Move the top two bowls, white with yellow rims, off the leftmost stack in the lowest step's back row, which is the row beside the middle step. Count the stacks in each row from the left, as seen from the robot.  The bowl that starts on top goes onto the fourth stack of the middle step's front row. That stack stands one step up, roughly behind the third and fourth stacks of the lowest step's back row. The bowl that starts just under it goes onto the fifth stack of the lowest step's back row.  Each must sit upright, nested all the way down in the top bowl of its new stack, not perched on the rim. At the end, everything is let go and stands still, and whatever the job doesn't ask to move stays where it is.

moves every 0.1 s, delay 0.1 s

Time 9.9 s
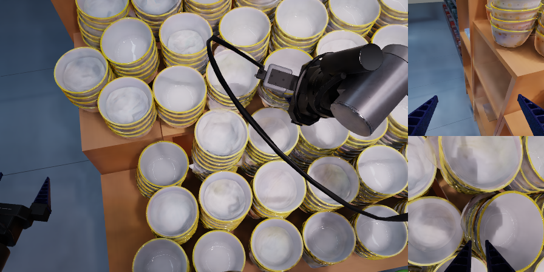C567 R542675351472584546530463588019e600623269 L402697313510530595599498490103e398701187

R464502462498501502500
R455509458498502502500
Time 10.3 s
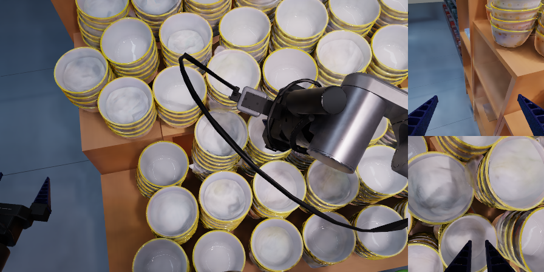C567 R527677336470585544535466587019e599620270 L402697313510530595599498490103e398701187

R449514456498501503500
R448515457499501502500
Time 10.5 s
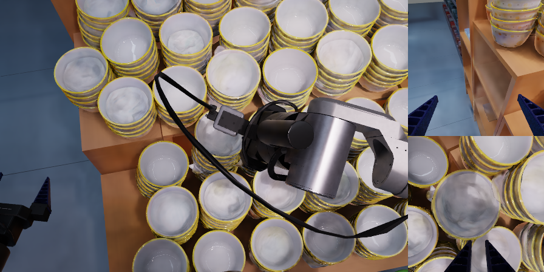C567 R517679327469584544538469587019e595619272 L402697313510530595599498490103e398701187

R447521462498501502500
R446525467498501502500
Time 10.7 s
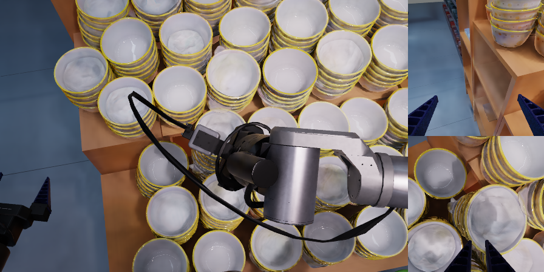C567 R506683320468584544541471587019e588617277 L402697313510530595599498490103e398701187

R447532475498502502500
R446536481498501503500
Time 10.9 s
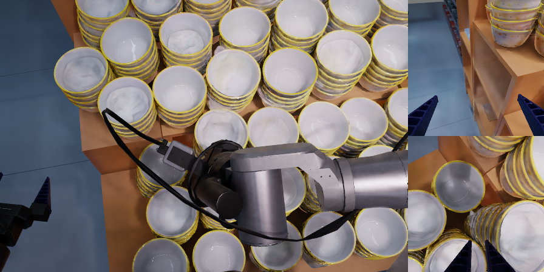C567 R495688314467584543543473586019e578616282 L402697313510530595599498490103e398701187

R452536487497502502500
R457534490497502502500
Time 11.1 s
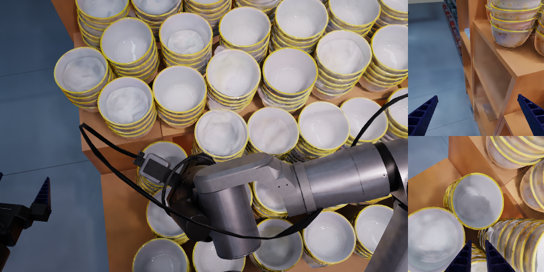C567 R484695311466584543545475586019e567617287 L402697313510530595599498490103e398701187

R469524494
R480517495499501501500
